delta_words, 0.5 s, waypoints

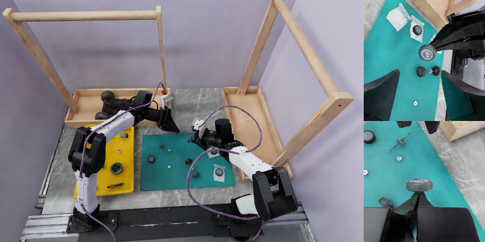R 62 855 477, -78 45 43, 43 -11 90, 1. L -24 814 521, 94 34 -2, 24 -70 -68, 65. Camera 972, 1 82 57, 100 -1 0

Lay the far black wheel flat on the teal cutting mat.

R left 3 up 4 away 4 tipaway 1 tipleft 1 close 1 L right 23 down 6 near 13 tipnear 2 cw 3 tipright 2 open 1
